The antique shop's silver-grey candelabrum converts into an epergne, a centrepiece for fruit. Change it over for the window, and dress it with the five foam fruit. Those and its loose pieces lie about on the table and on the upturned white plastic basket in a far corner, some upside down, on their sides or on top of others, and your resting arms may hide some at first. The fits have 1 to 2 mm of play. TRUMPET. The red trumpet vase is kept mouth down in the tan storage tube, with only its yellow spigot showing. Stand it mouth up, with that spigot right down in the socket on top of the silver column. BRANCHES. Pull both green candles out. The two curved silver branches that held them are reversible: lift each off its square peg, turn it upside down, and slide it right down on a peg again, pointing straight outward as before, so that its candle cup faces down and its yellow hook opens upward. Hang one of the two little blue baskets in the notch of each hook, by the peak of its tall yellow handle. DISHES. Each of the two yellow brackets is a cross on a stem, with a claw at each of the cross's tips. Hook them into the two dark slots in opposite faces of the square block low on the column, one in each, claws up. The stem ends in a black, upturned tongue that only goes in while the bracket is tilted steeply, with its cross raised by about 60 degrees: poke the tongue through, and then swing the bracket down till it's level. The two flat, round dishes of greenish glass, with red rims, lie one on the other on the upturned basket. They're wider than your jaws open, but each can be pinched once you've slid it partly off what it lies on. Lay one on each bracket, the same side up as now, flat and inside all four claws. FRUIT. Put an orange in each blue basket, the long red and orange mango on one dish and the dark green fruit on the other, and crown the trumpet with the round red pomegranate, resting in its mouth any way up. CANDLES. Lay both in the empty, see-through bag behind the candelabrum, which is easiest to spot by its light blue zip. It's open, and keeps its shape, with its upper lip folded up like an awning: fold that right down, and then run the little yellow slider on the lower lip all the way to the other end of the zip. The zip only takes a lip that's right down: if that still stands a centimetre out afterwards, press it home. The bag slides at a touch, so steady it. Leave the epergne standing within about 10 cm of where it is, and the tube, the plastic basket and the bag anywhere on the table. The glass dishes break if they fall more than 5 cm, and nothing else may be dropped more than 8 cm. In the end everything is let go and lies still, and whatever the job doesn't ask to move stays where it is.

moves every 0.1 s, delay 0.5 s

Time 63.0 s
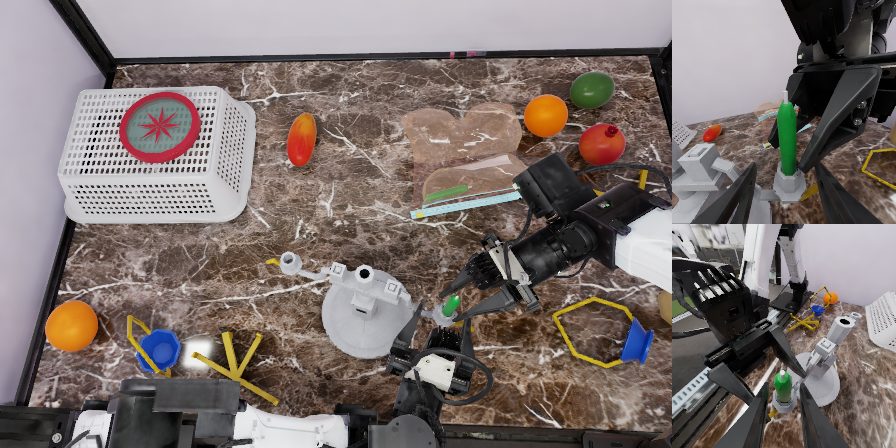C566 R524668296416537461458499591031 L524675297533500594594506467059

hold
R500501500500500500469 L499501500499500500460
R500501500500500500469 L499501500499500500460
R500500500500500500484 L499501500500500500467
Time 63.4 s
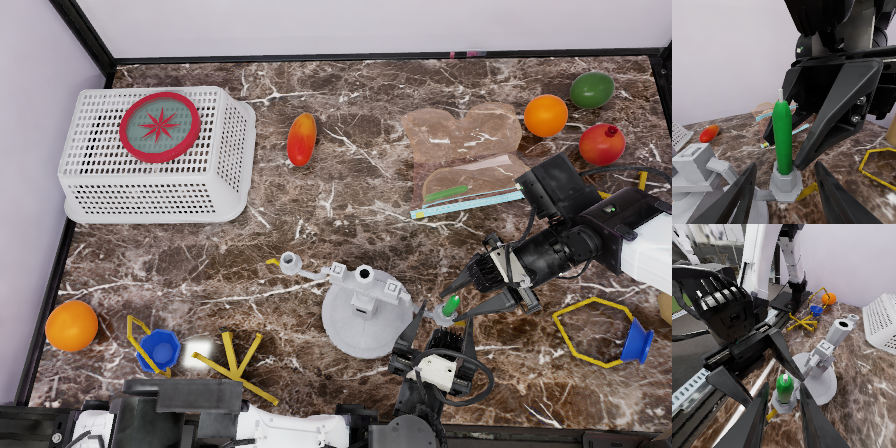C566 R524667296415538463459497591031 L524675297535500594594505465059

R501500499499500500489 L500501499500500500491
R501500499499500499489 L500501500500500501491
R501501499499500499489 L500501500500500501492
R501500499
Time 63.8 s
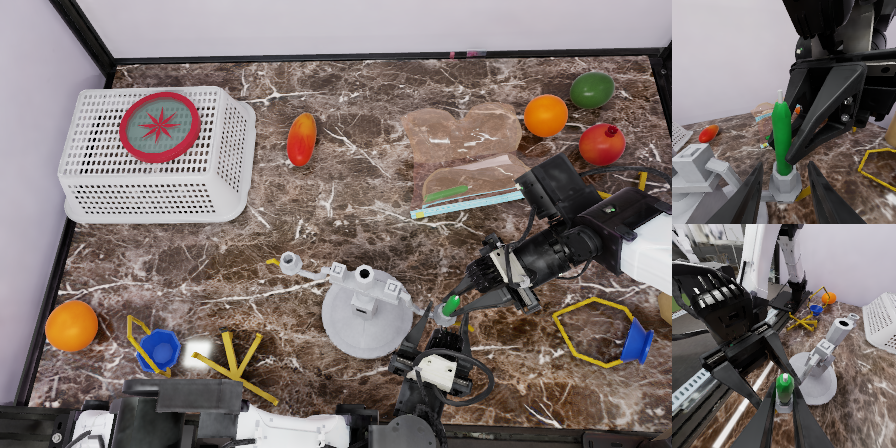C566 R524667296415538463459497591014 L524675297535500594594504465033

R501500499
R500500500
hold
R500494500
R500487500
R500481500
R500476500
R500472500
R500471500
R500476500
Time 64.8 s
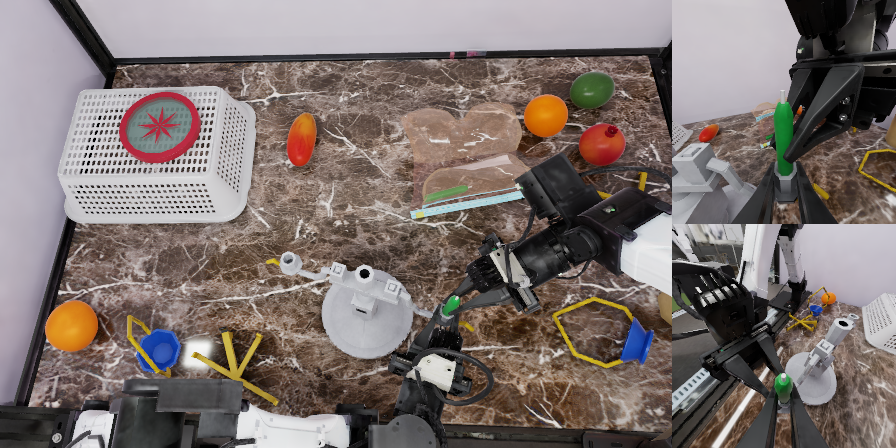C566 R524667296415538463459497591012 L524675297534500594594504466021

R499483500
R499489500
R499490501502500502490
R498490502502500502490
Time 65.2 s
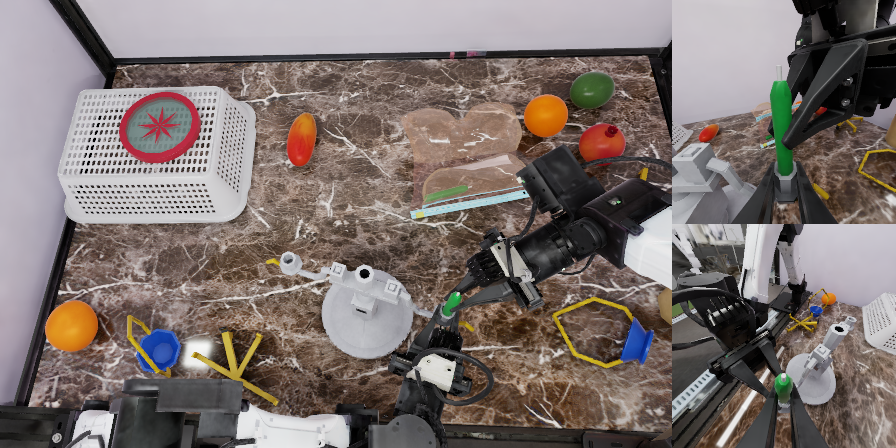C566 R524663296416539463459499591012 L524675297534500594594504466021

R498490502503500503490
R498491502503500502490
R499493501502500502490
R499495501
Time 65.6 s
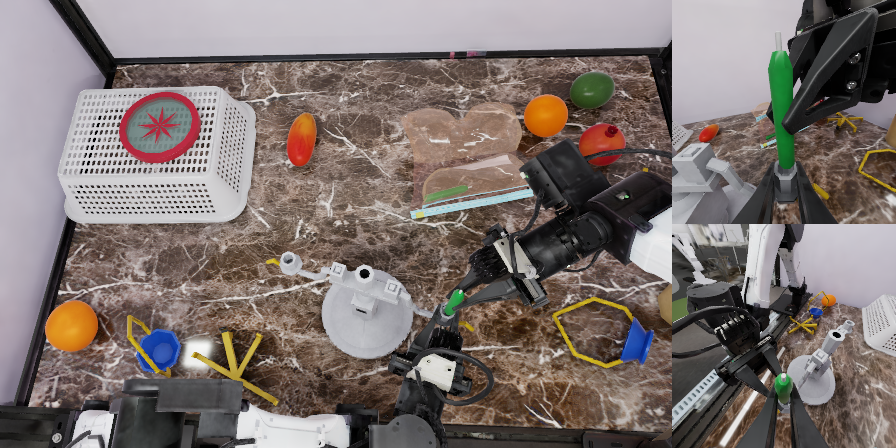C566 R524660295416539462459500591012 L524675297534500594594504466021

hold
hold
hold
hold
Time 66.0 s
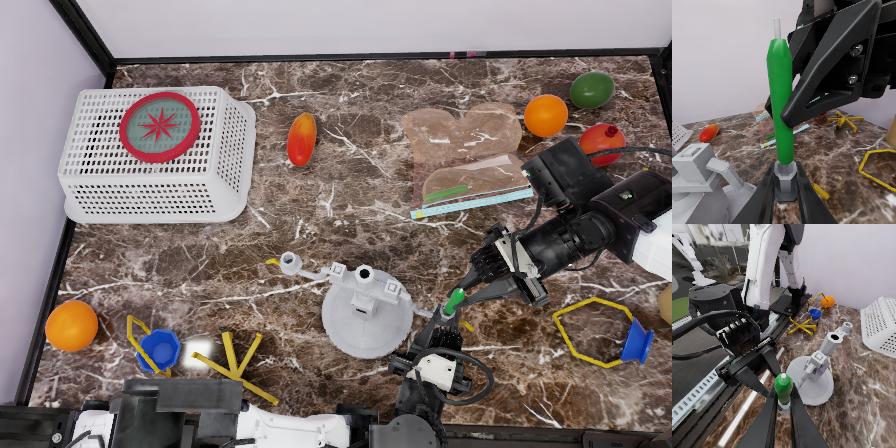C566 R524659296416539463459498591012 L524675297534500594594504466021

R503495504500502500490 L500500500500500500540
R506489508501504500490 L500500500500500500540
R524482523506514499490 L499499499500500499529
R542476538510524498490 L499496498
R554486550515532493490 L498495498500500497500
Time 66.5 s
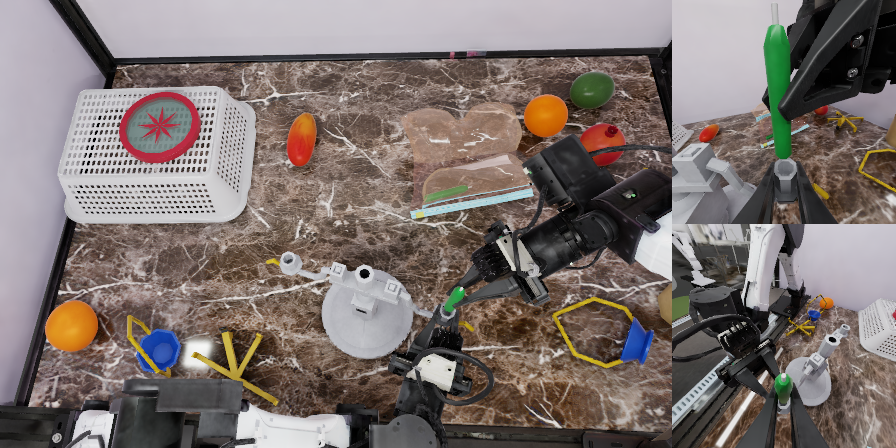C566 R524658296415539463459497591012 L524675297534500594594504466021

R556500554517534488490 L498495497500500497500
R541533554519530480490 L496493493500500497500
R530560557520526475490 L495491488500500497500
R518579558521522471490 L491488481500499497500
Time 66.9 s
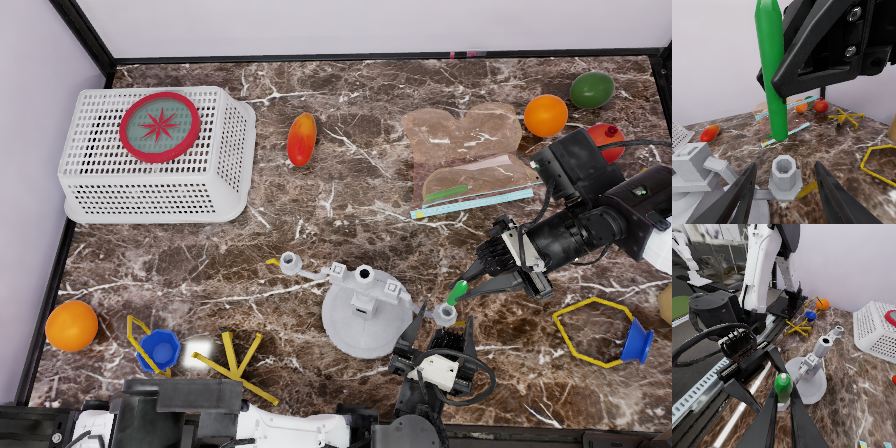C566 R526654299413539469464494593012 L525676297535501594594507465059

R511582560524519469490 L488485473500499497500
R506581559528517468490 L483479465500499497500
R504581559531516467490 L478472463500499496500
R509575555534518467490 L461458463500497495500
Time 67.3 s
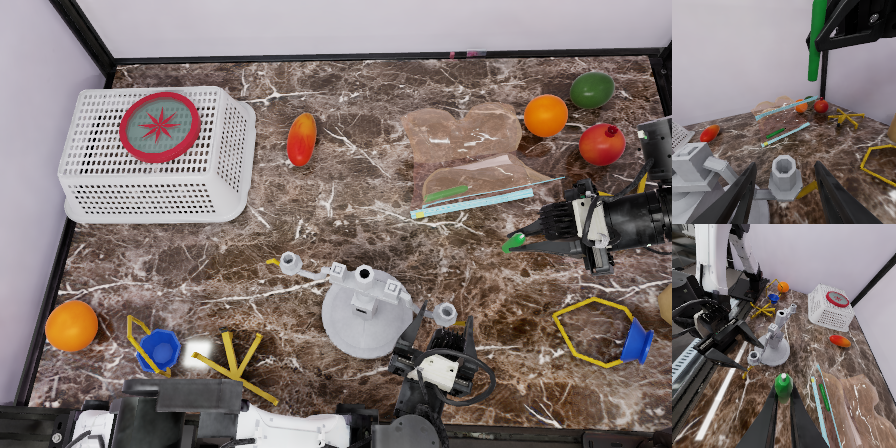C566 R542651312413549505493478597012 L525676297535501594594507465059

R513566553538519467490 L446450464500497494500
R518551547541521468490 L443451470500496494500
R522539542543522470490 L449456476499495494500
R529524532545524472490 L466471487499495495500
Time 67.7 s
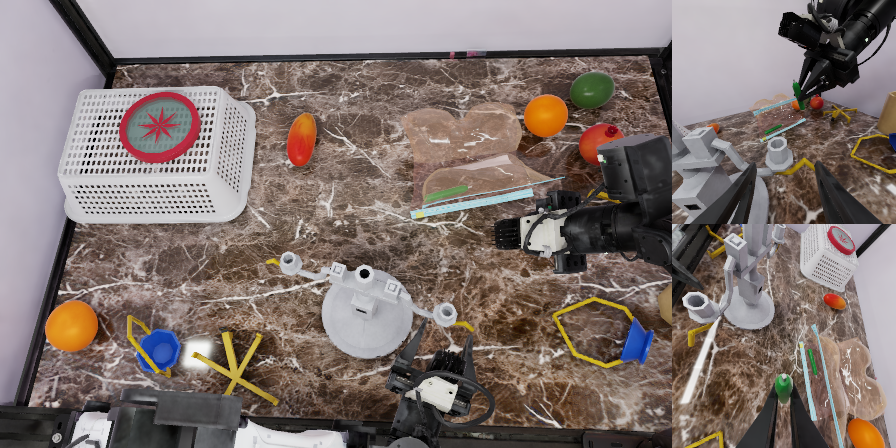C566 R544674322433570525496463593012 L524676289537502593592509463059

R535513524546526474490 L478485495499496498500
R538500521544527478490 L486493498499496499500
R539489521543527481490 L489495499
R530482527533522489490 L490494498
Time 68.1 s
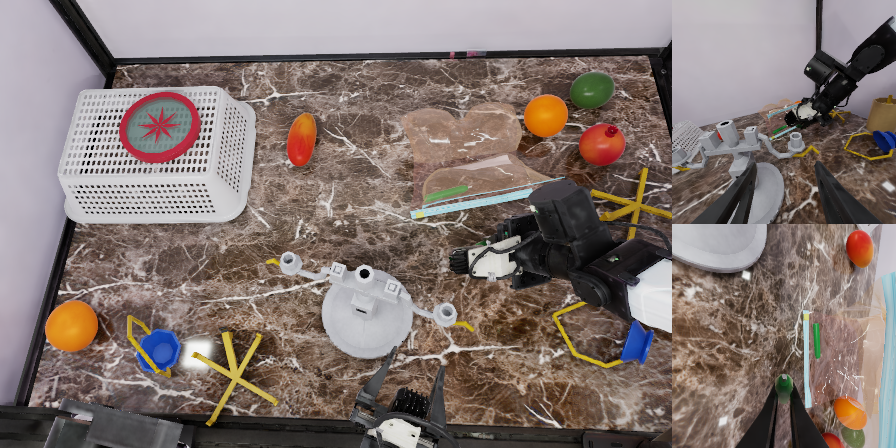C566 R545697330462578549490443582012 L512665279539500592592508462059

R521481530524517494490 L491494498
R515481524516512498490 L492494498
R511484517512508499490 L495495498
R511486512509507500490 L497497499
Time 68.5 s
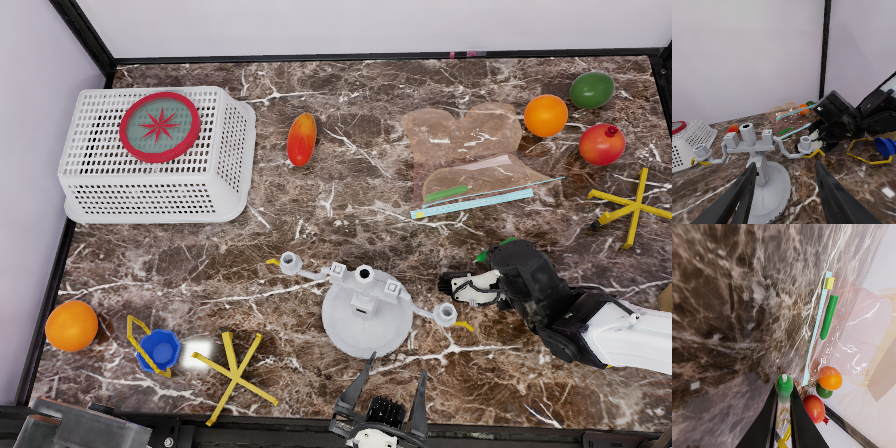C566 R551708331491564576481424562012 L507661277536500593593505464059

R511490509508507499490
R511492508507506499490
R511493508506506499490
R510495506505505499490
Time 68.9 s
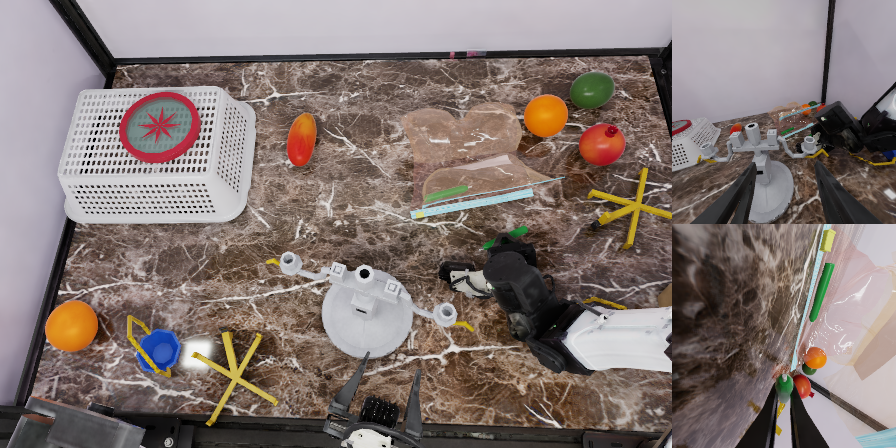C566 R555706336504550587480416550012 L505660277534500594594505466059

R507496504503504499490
R504498501
R502500499
hold
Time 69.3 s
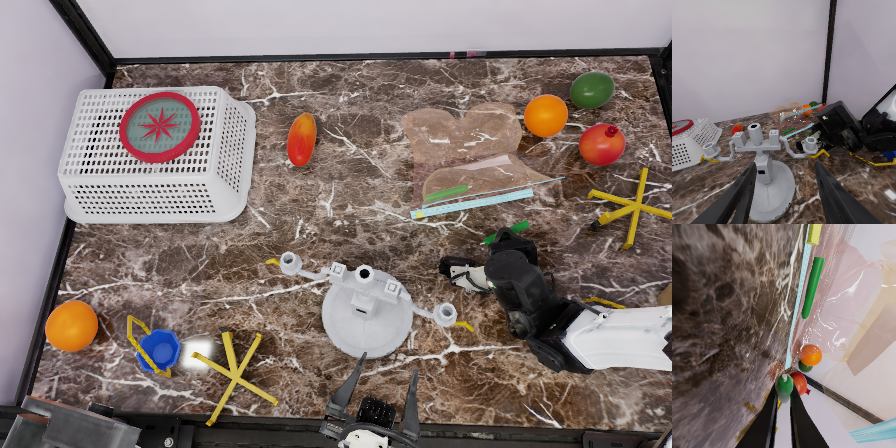C566 R555704338505546588481414547012 L504659277533500594594505467059

R500502499
R500502499
R500502499
R500502499
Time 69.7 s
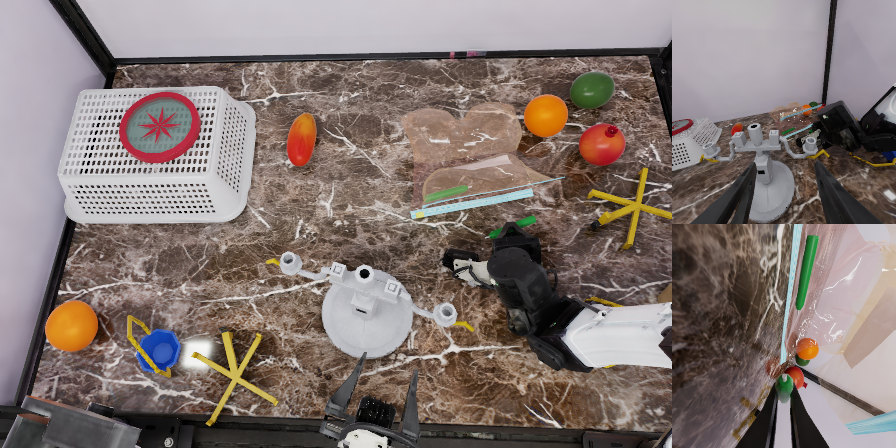C566 R557703339510543590482412544012 L504659277533500594594504467059

R500502499
R500502499
R500502499
R500502499
R500502499
R500502499
R500502499
R500502499
R500502499
R500502499
R499503506
R498504514499501499490
R495505528499502499490
R489502541499502500490
R485500547499501501490
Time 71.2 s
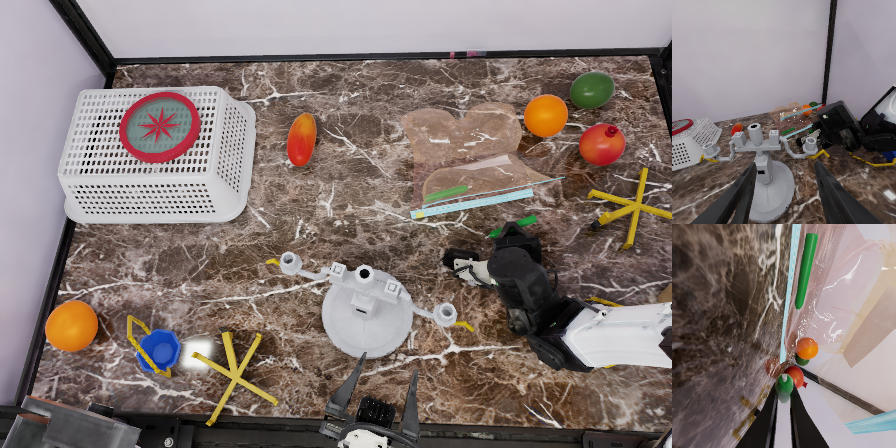C566 R557703339510543590482412544012 L504659277533500594594504467059

R486501545
R487505538494499498490
R488508534489498495490
R489507526486498494490
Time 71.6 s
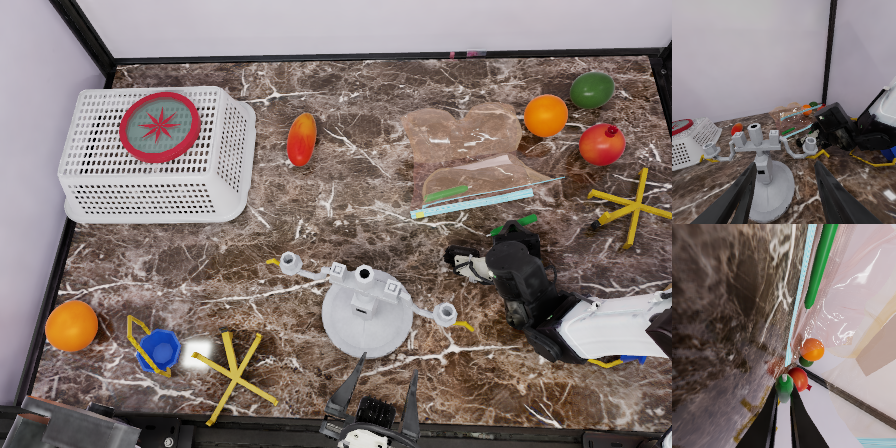C566 R558706343512545588482414547012 L504659277533500594594504467059

R492507518485498494490
R497509506488498494490
R499510499491498496490
R499507498495499497490
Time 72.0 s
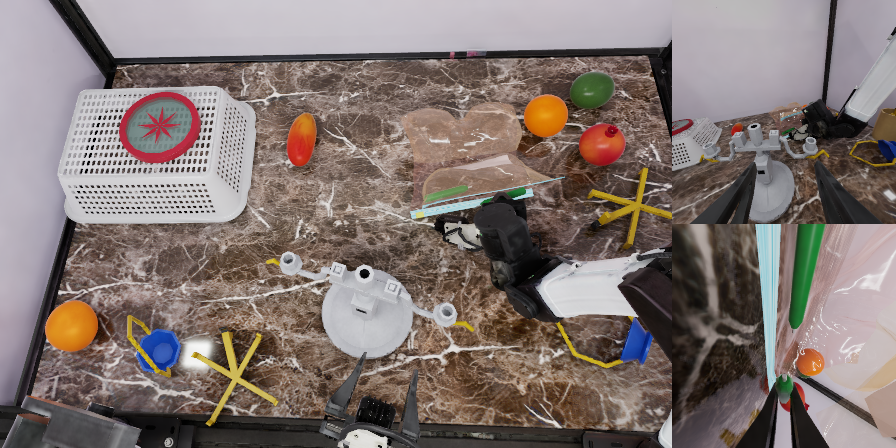C566 R556708357514548587483415550012 L504659277533500594594504467059

R498503500497499499490
R497499503
R496497504
R496496505
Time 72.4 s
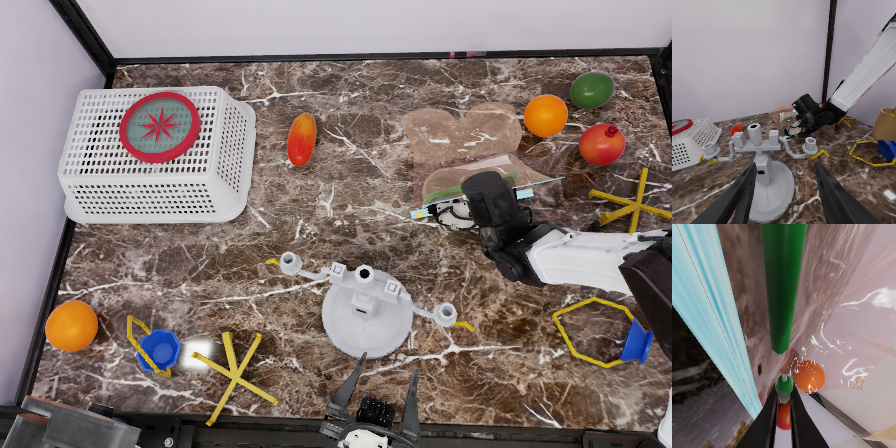C566 R554709363515556581480421558012 L504659277534500594594504466059

R497497504
R499498502
hold
R500499500500500500514
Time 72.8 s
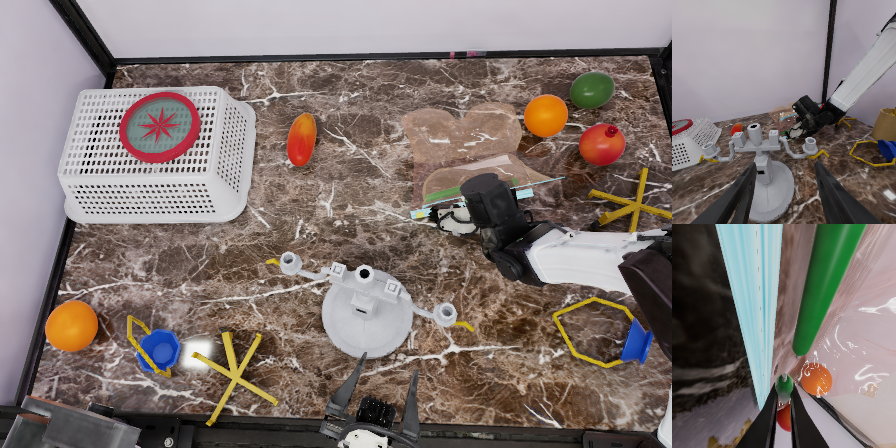C566 R555711361516560579478425562012 L504659277534500594594504466059

R500499500501500500509
R500499500501500500507
hold
hold
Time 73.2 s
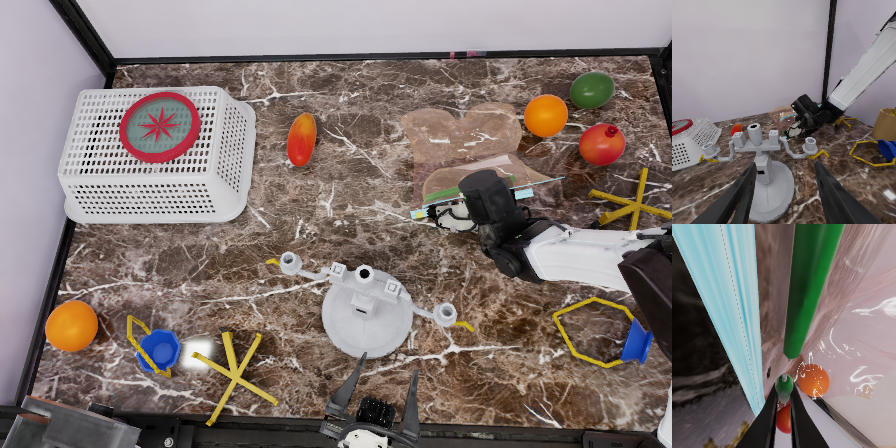C566 R554710362515560579478424561012 L504659277534500594594504466059

hold
hold
R500499498
R500497496
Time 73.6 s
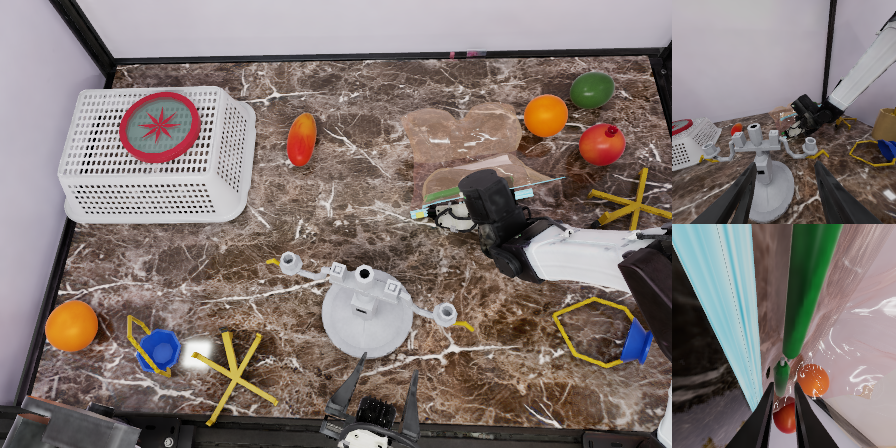C566 R554710363515559579478424561020 L504659277534500594594504466059

R500494492503501501500
R501492488506501502500
R503490487511501504500
R504488487514501505500
R502487491513500505500
R500487495510500504500
R498487497507500502500
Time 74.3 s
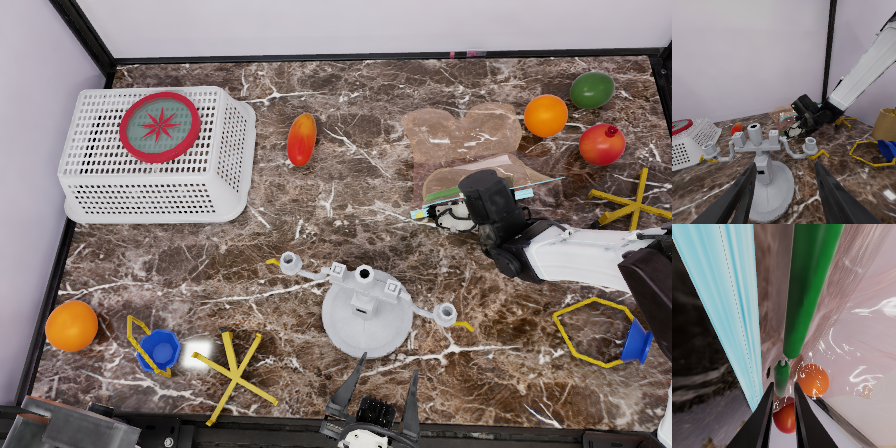C566 R554710362515559579478424561020 L504659277534500594594504466059

R497488499505500502500
R498489498504501501500
R498491497503501501500
R499492497
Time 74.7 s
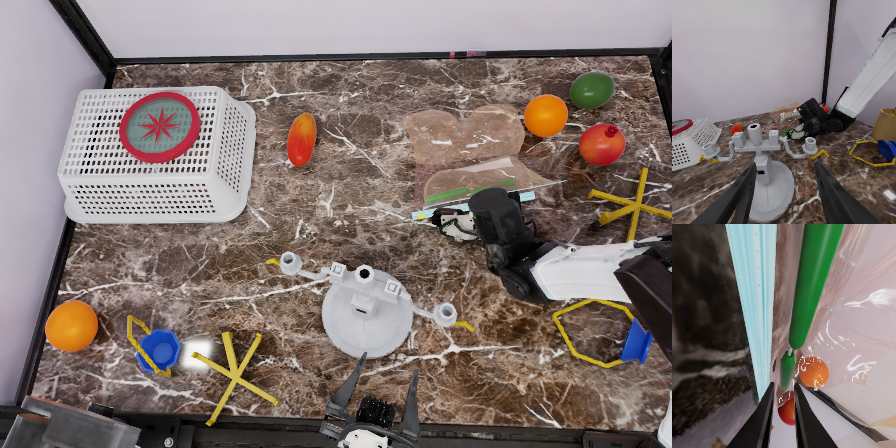C566 R556710359514552584481418554020 L504659277534500594594504466059

R500493498
R501493500
R501496501
hold
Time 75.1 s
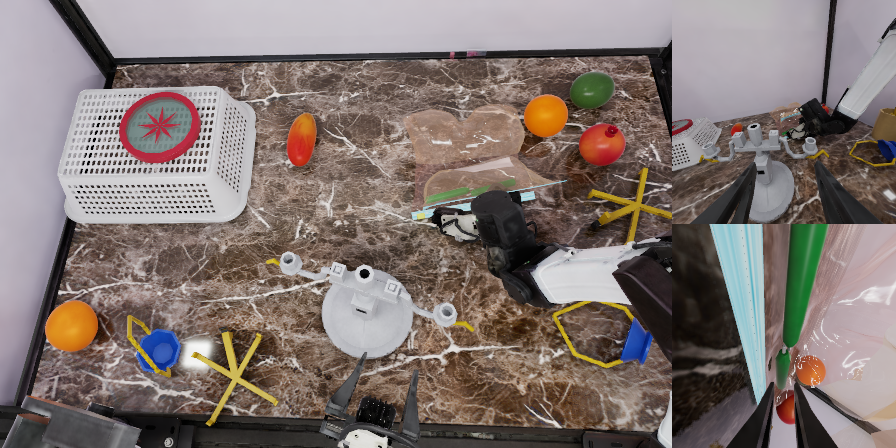C566 R555709359513549586482416551020 L504659277534500594594504466059

hold
hold
hold
R500502500
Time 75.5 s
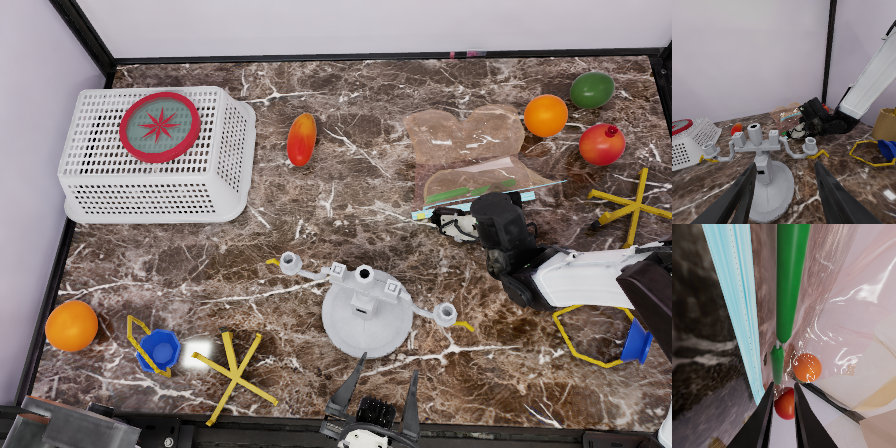C566 R555707359513548587482415549020 L504659277534500594594504466059

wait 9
R501500495500499500480 L508496509501502501500
R502500490500499500480 L516492518503504503500
R504498481501499500491 L530484537504508506500
R504492474503499501500 L540476553505510508500
R503485469505500502500 L545470565505513509500
R503482468505501503500 L545469566504516510500
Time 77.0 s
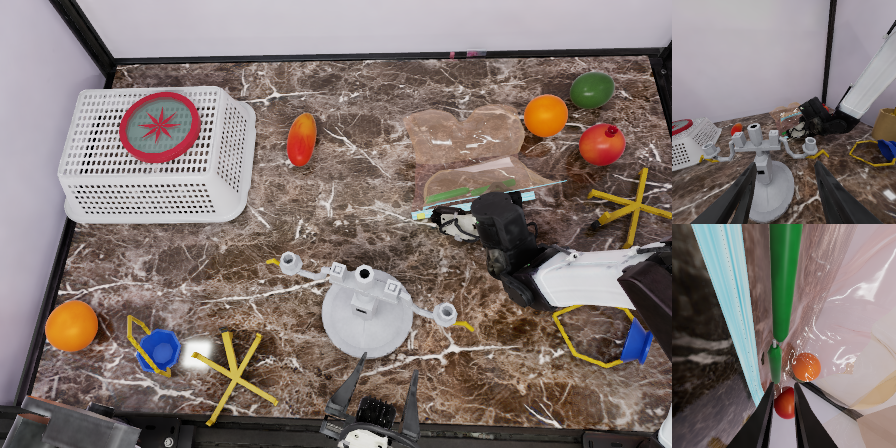C566 R555706359513547587482415549014 L504659277534500594594504466059

R506483466504501503500 L540472567502519512500
R508485464502502502500 L535472567501520513500
R509489468 L525473569499521513500
R508493472499502499500 L517472570497521512500
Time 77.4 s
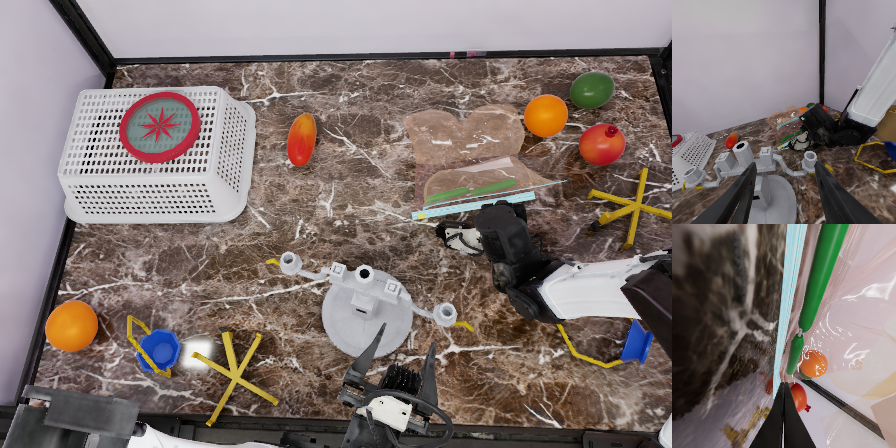C566 R557709352513549586480416551000 L511657288539499592592513462059

R512487481497504502500 L505472569495522511500
R516479486495505505500 L497471567493522511500
R523460486493508514500 L486472563491523509500
R527449482489511521500 L479471560488524507500
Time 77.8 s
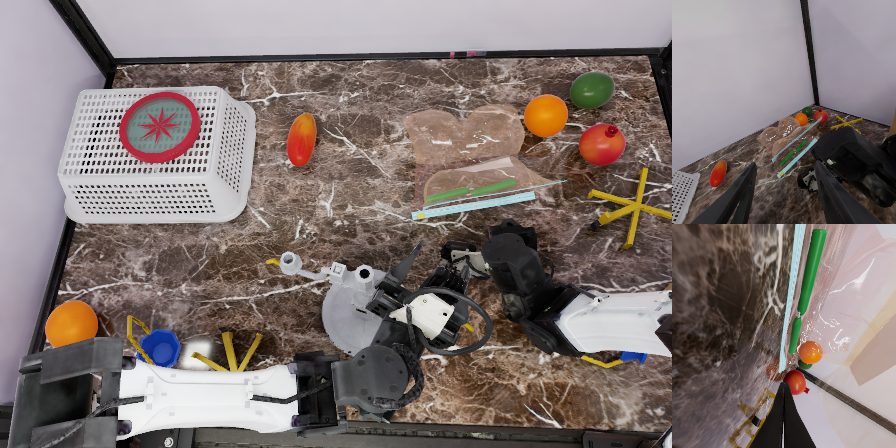C566 R557704341511547588482414548000 L522652311550504587584524451059

R522454485485514529500 L486481559485526505500
R511465488481516534500 L496490560483527503500
R502485489476518534500 L519515554482526502500
R497497489472519534500 L537549547480524505500
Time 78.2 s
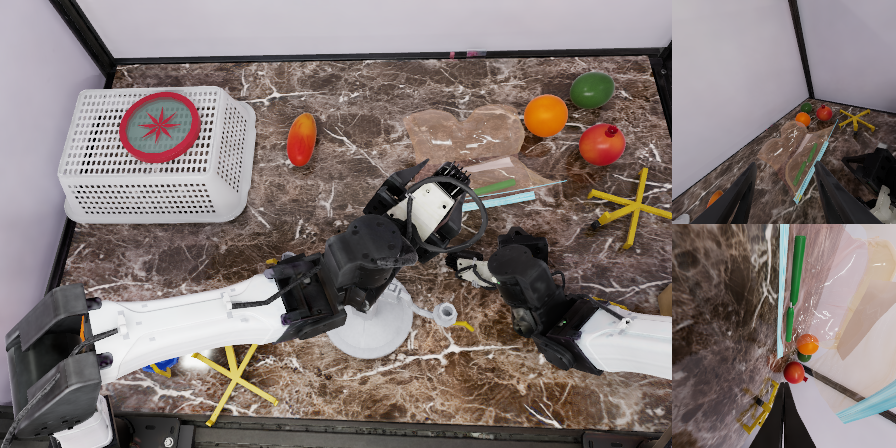C566 R559697336510547588487413548000 L523649337561517577572530437059

R492494493472522535500 L542577534479522506500
R488490498473525535500 L541581525479520505500
R482487505473527535500 L527572516483515502500
R477485510472528534500 L516558514488511499500
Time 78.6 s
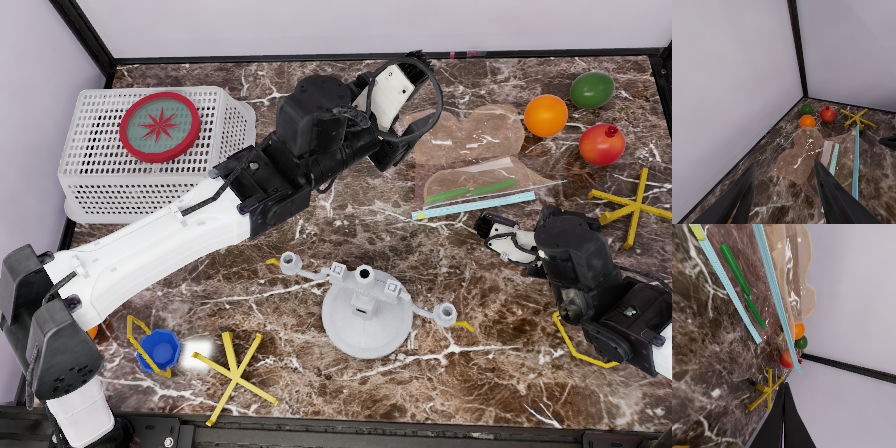C566 R564676335507552585522416550000 L517638361574526562559522422059

R474486515472530533500 L503541509492506498500
R472488518472531532500 L500522508497503496500
R476502514472530528500 L500502507501501495500
R480513510473529525500 L500495507502500495500
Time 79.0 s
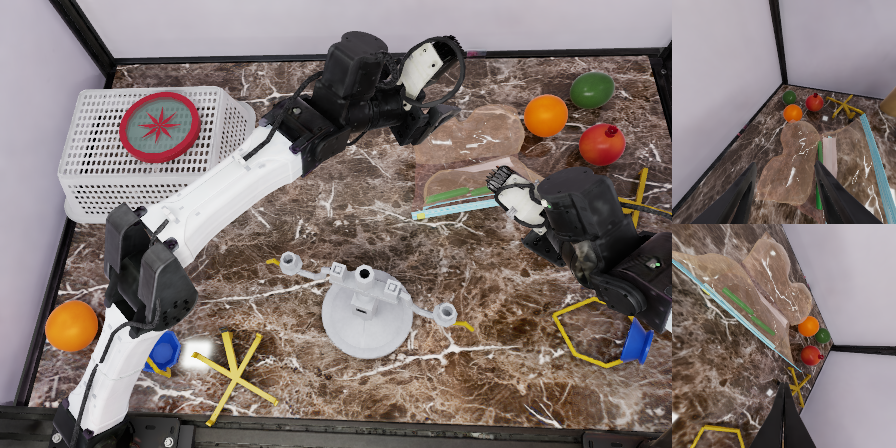C566 R561669336502569573560441554000 L530661373582542540540508409059

R490526500478521516500 L500488508503499495500
R496529494484513510500 L501485509504499494500
R500522492490506505500 L500485509504499494500
R501514494494502503500 L500486509503499495500
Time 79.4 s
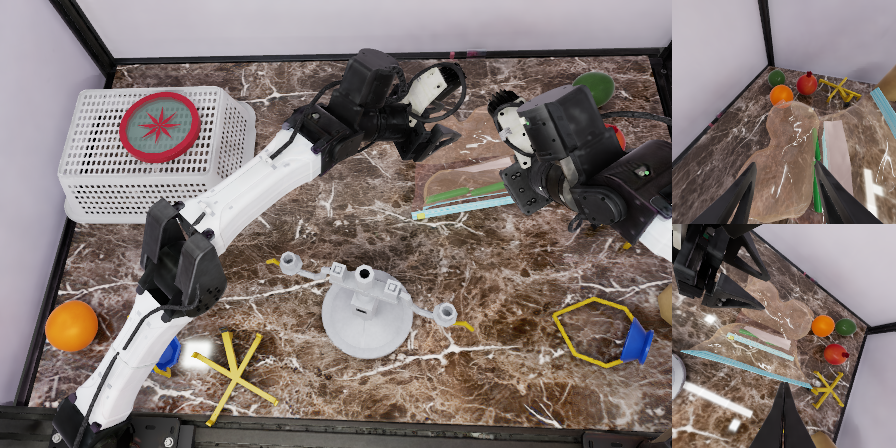C566 R552660346495580560588475541000 L532678374582549529534499406059

R501510496496501501500 L499488508503499496500
R501507498497500501500 L498490507502499497500
R501507498 L499491505502499497500
R501507498 L500493502
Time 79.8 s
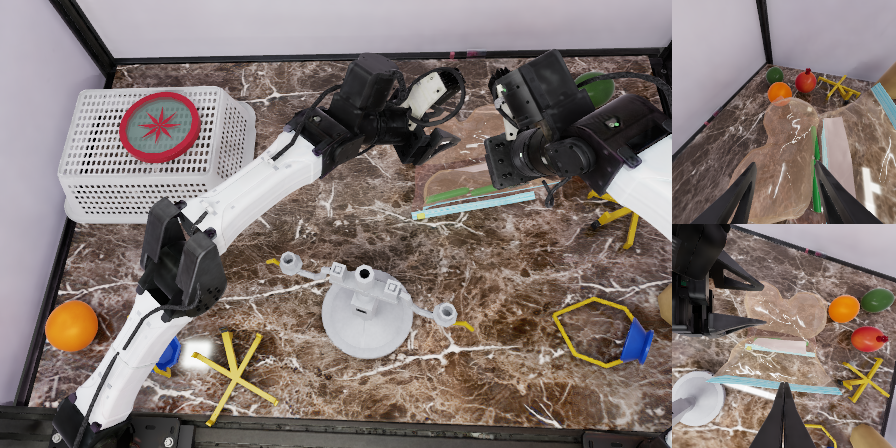C566 R548664349492587548597496523000 L532679373583548528533498406059

R501506498 L501496500
R500503500 L501498498
R500501500 L501499498
L500500498
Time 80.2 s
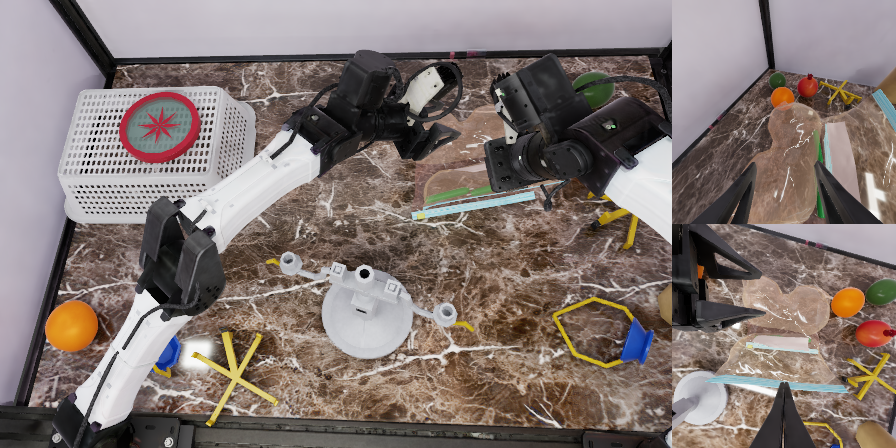C566 R548666348492588546598498522000 L532678375584545530534499406059

hold
hold
R499505501500501500540 L500507501500502501491
R498509502500502500540 L499513503500504501491
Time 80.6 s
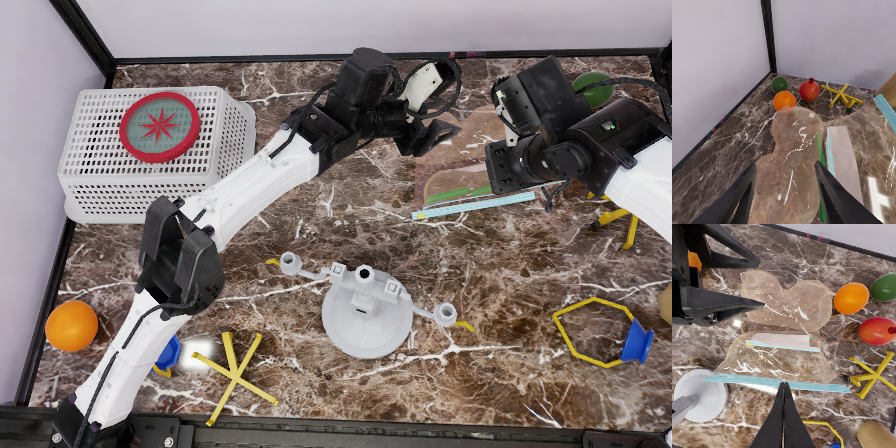C566 R548667348491589544598499522000 L532676376585543530534499406059

R496513503500503500540 L499519506501506501493
R495514504500504500512 L499526509501507501500
R493516504501505500507 L498534509500506503500
R493518504500505499500 L497541505498505505500
R494519504501505499500 L497541500497503506500
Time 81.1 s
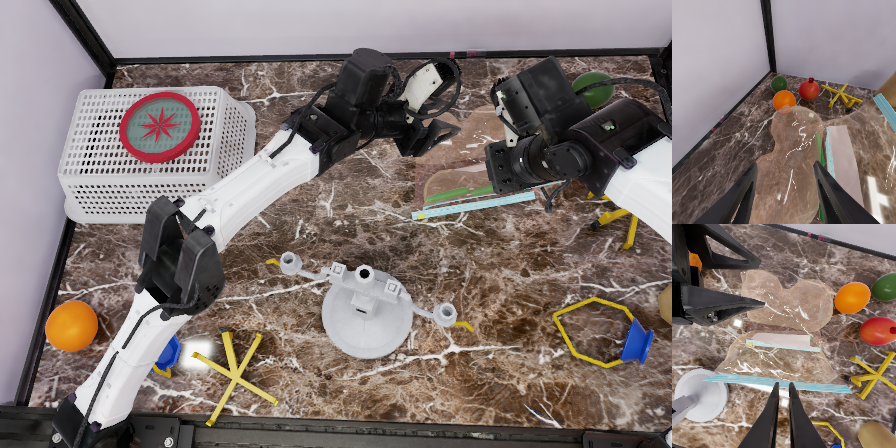C566 R548668348491589544598499522024 L532677376585543530534499406054

R493517505501505499500 L498536498497503506500
R494513504502504499500 L498530498498502505500
R495507504502503498500 L498534498497502506500
R496504502502502498500 L497537498496501506500
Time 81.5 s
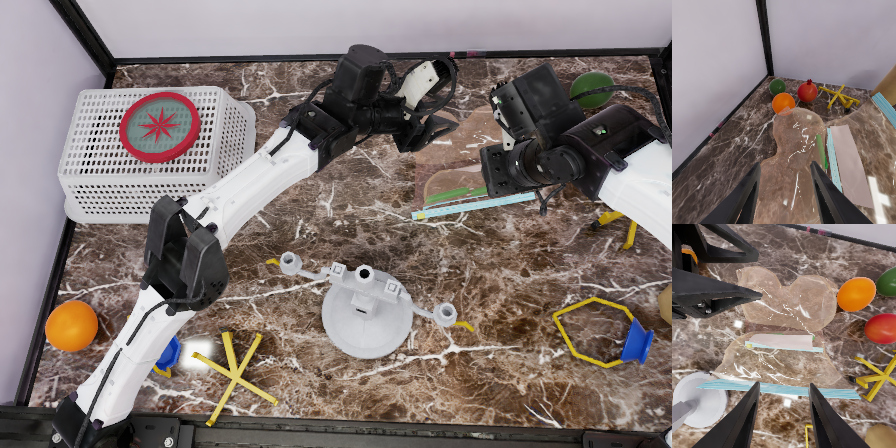C566 R548671348491590544598501519050 L532678378587541527530499405051

R497503501 L497539498496501506500
R497503501 L497539498496501506500
R497503501 L497539498496501506500
R498503500 L496542498495501507500
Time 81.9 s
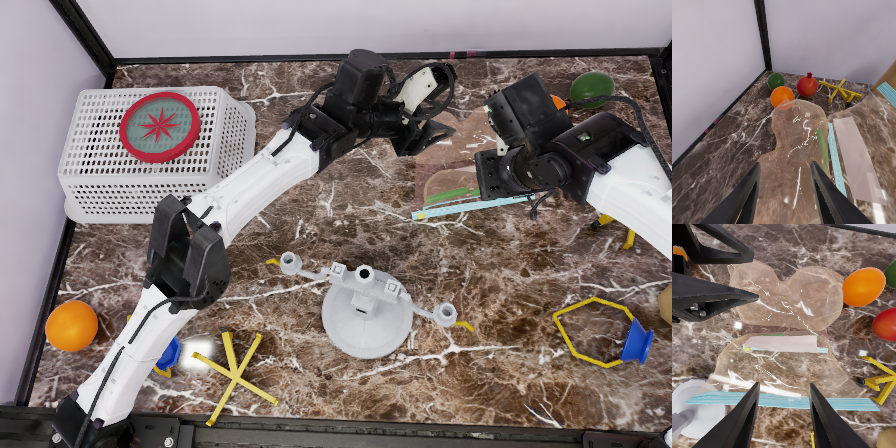C566 R547676349492590543599501515050 L532682378587543525529498404051

R499502500 L495545498494501508500
L495547497494501508500
L495547497494500508500
L495547498494500508500
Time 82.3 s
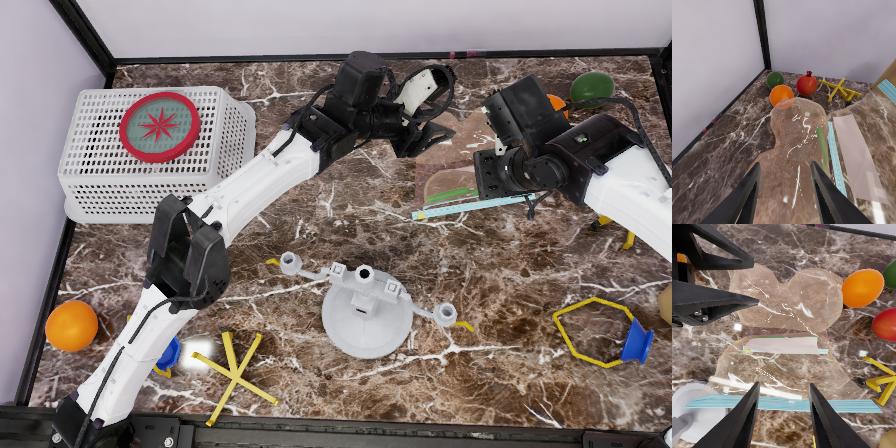C566 R547676349493589545599501514050 L532682378587543525528498404051

L495546498494500508500
L494547498494500509500
L494546498494500509500
L494547498494500509500
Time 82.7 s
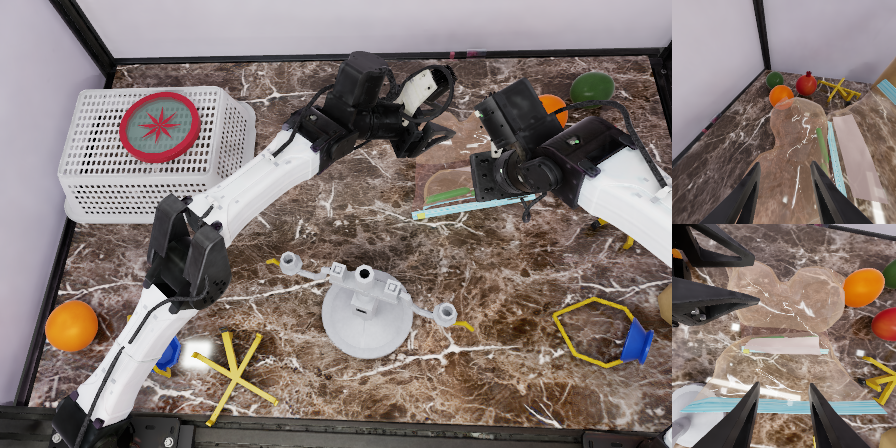C566 R546677349495589545599499514050 L532682378587543524528498404051

L494545498494500509500
L494544498494500508500
L494544498494499509500
L494544498493499509500
R499506500 L494544498493499509500
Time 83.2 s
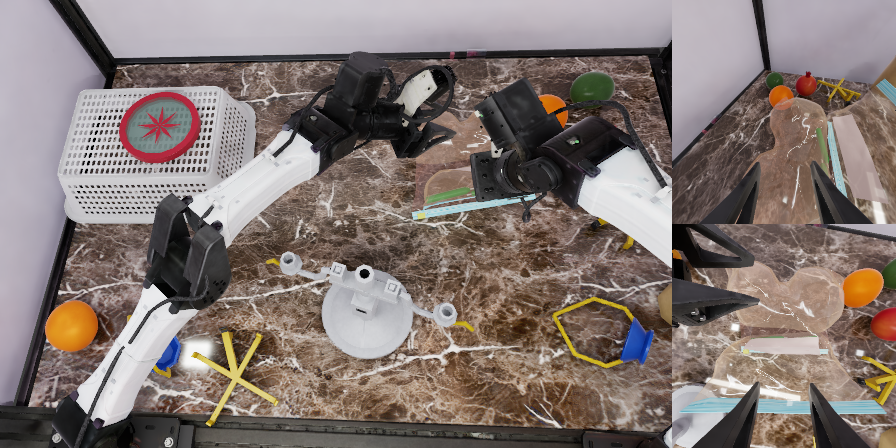C566 R546677349495589545599499513050 L532683378587542524527498404051

R500512500 L494544498493499509500
R500519497502499501500 L494544498493499509500
R501523493504499501500 L494544498494499509500
R501522492508500502500 L494544498494499509500
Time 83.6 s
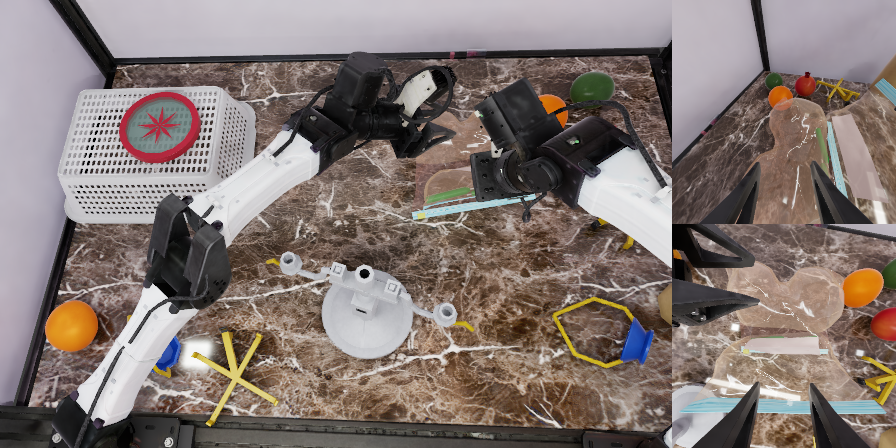C566 R546677349495589545599499513050 L532683378588542524526499404051

R499513495512500504500 L494544498494498509500
R497506501517500506500 L494544498493498509500
R495506507519500507500 L494544498493498509500
R495512510519501506500 L494544497493499509500
R494515513519501506500 L494544497493499509500
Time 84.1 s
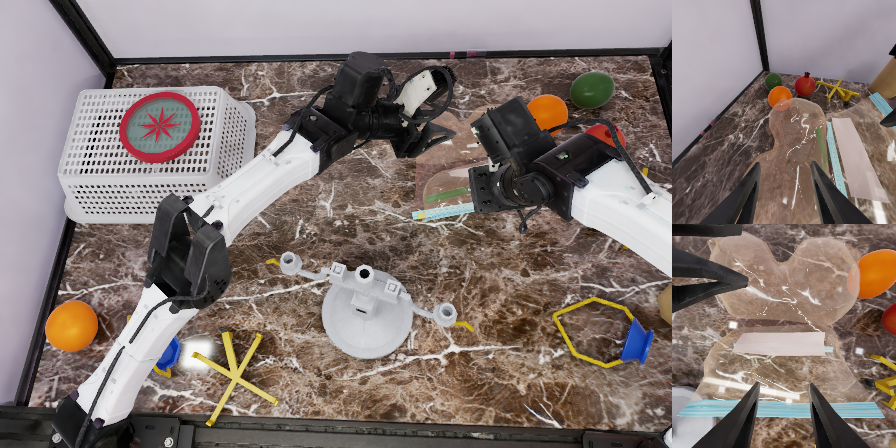C566 R547686347496590543599497514050 L532683378588541523526498403051

R492516518520500506500 L495542497494499509500
R492515522520500506500 L495541497494499509500
R492510522517500505500 L495541497494499509500
R492508523514500504500 L494541498494499508500
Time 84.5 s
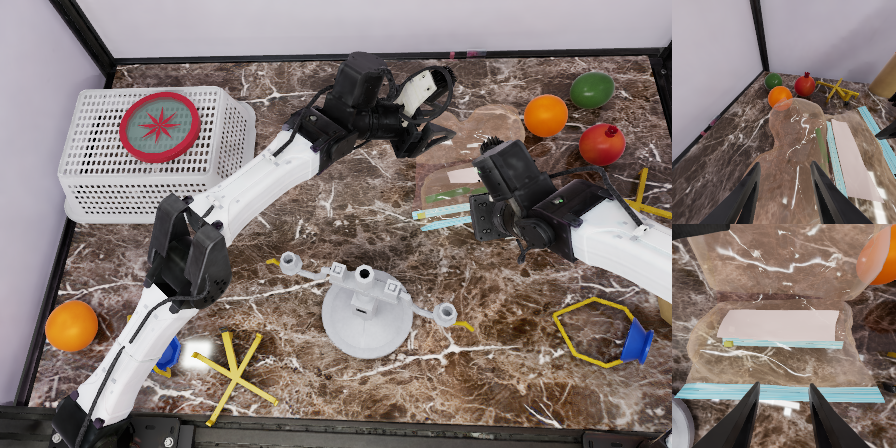C566 R548695343495586550599497515050 L532683378588541523526499403051

R492504522513499503500 L494541498493499508500
R494504520512499502500 L494541498493498509500
R497505517510499501500 L495541497493499509500
R499503513507500500500 L494541497493498509500
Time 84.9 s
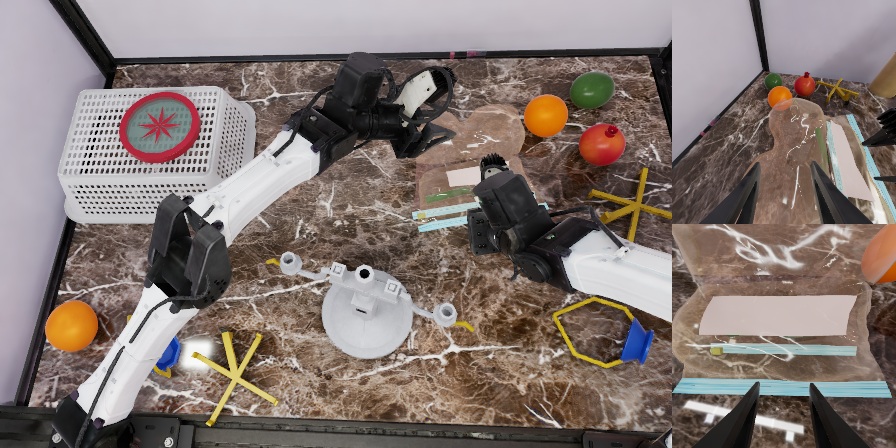C566 R548704345493579561599499513050 L532683378588541523526499403051

R499501513507500500500 L494541498493498509500
R500501512506500500500 L493541497493498509500
R500501512506499500500 L493541498493498509500
R501502512506499500500 L493541497493498509500
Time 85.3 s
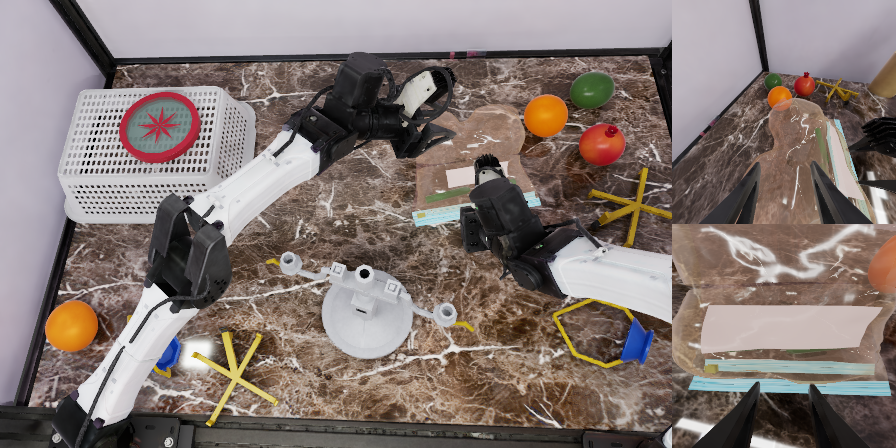C566 R546708350491572568599500514050 L532683378588541523526499403051

R502501511505500500500 L493541497493498509500
R503500509504500499500 L493541497493498509500
R504499507503500499500 L493541497493498509500
R504497507503500499500 L493541497493498509500
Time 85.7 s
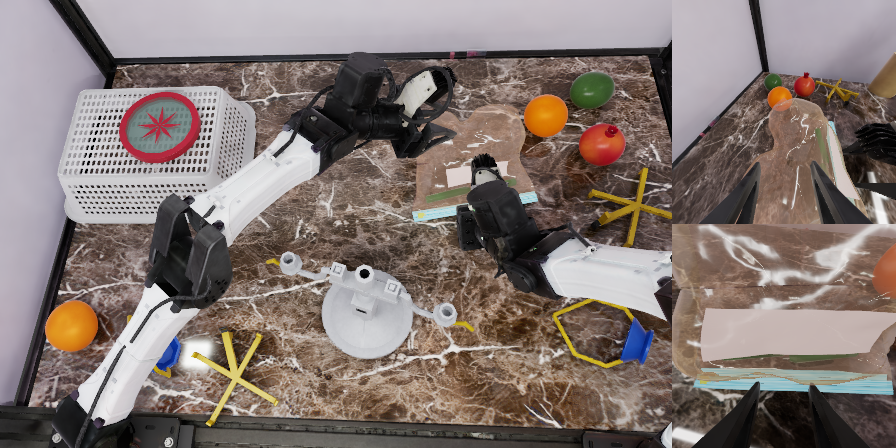C566 R545709352490569572599500514050 L533683378588541523525499403051

R504497507503500500500 L494541497493498509500
R504497507503501500500 L494541497493498509500
R504497506503501500500 L493541497493498509500
R503497504 L493540498493498509500
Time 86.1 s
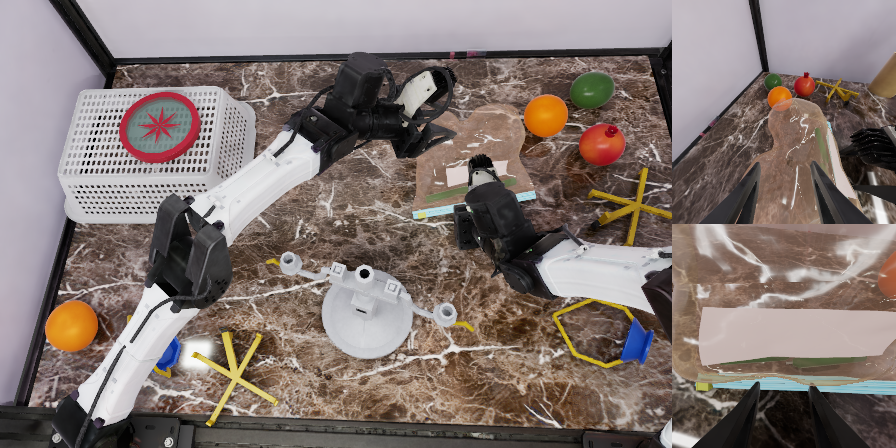C566 R544711353489568573599500515050 L533683378588541523525499403051

R502498502 L493539497493498509500
R502498502 L494539497493498509500
R501498502 L494539497493498508500
R501498501 L493539498493498508500
